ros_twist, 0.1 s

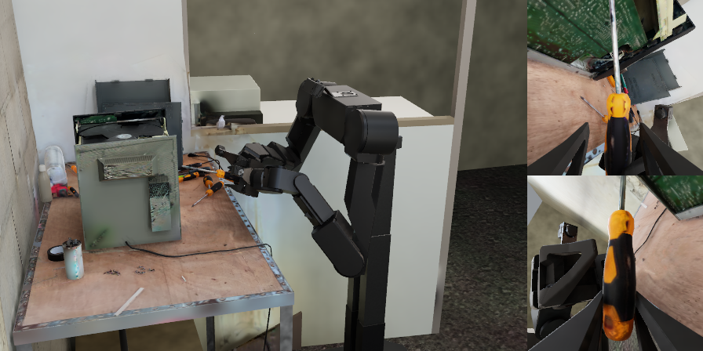R 423 -49 121, 41 91 -12, 47 -32 -82, 27. L 457 -23 141, 64 -75 -15, -30 -42 86, 50. Base. Camera 845 1683 783, -26 -90 -34, -96 28 0

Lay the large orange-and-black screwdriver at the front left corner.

right_twist: {linear: {x: 0.000, y: 0.000, z: 0.000}, angular: {x: 0.00, y: 0.00, z: 0.00}}
right_gripper: {position: 0.000}
left_twist: {linear: {x: 0.027, y: -0.040, z: -0.017}, angular: {x: -0.01, y: 0.03, z: -0.02}}
left_gripper: {position: 0.049}
cmd_vel: {linear: {x: 0.000, y: 0.000}, angular: {z: 0.00}}
